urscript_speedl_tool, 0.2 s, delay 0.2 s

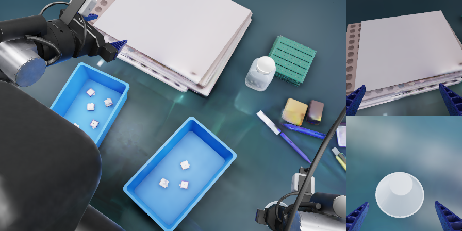R 265 855 23, 4 98 20, 98 1 -22, 92. L -159 732 471, 54 58 60, 74 1 -68, 103. Camera 943, 0 95 32, 100 0 0

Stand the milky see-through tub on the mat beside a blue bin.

speedl(in_tool([-0.006, -0.004, 0.024, 0.00, 0.00, 0.00]), a=5) # right
rq_move(30) # right
speedl(in_tool([0.000, 0.000, 0.000, 0.00, 0.00, 0.00]), a=5) # left
rq_move(0) # left
